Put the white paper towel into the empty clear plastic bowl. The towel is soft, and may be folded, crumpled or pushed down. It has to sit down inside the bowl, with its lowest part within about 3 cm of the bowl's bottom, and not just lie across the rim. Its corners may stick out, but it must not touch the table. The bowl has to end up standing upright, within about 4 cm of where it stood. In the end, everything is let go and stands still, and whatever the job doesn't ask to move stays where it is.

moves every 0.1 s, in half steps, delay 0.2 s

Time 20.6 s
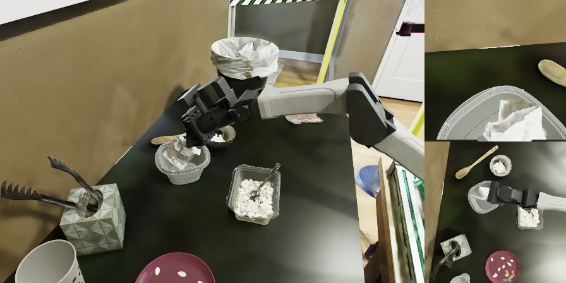C538 R479629407424557533541501591007

R492534501
R494530501
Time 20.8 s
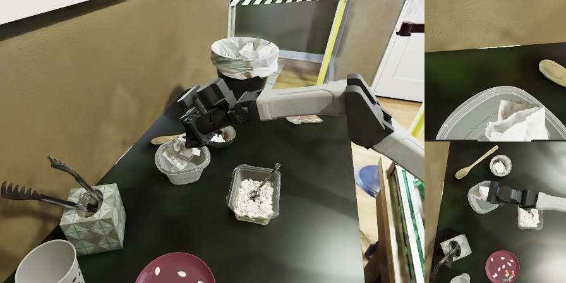C538 R479630407424556533541501591007

R494530501
R494530501
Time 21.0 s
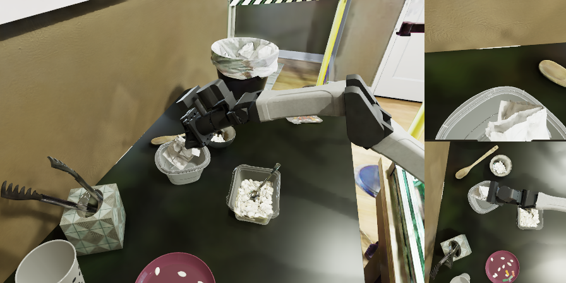C538 R479630407424556533541501591007

R494530501
R496526501
R498514500
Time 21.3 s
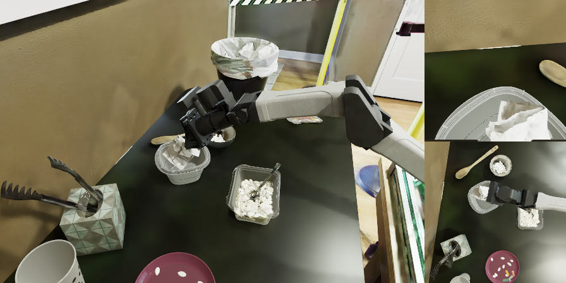C538 R479631407424556533541501591007

R496500501
R494490501
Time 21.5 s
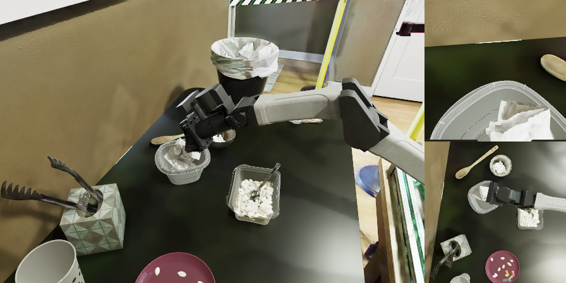C538 R479635407425558532541501591007

R496492501
hold
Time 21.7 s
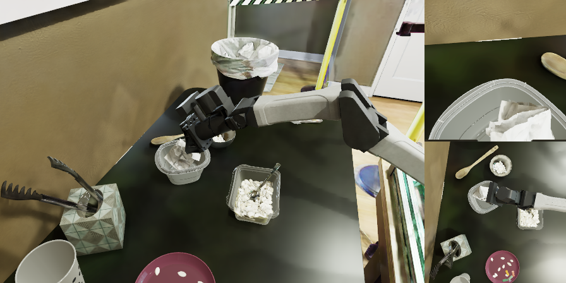C538 R478634407425557533541501591007

R502504500
R502504500
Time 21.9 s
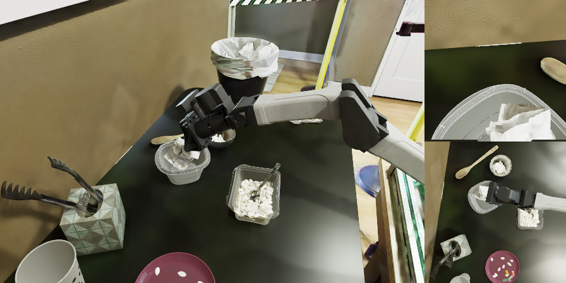C538 R478633407424556533541501591007

R502504500
R502504500
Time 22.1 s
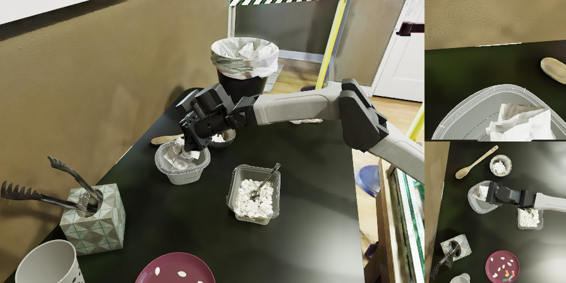C538 R478633407424556533541501591007

R502504500
R502504500
R502504500500500500516
R502504500500500500516
R502504500500500498514
R504506499
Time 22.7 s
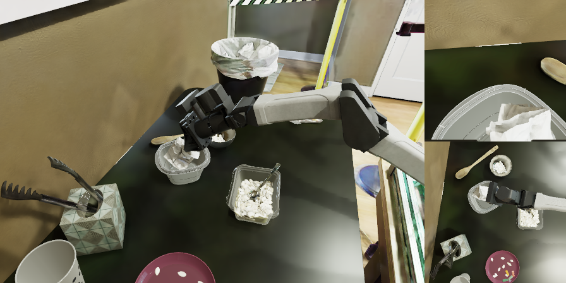C538 R478633407424556533541501591017

R504506499
R504504497
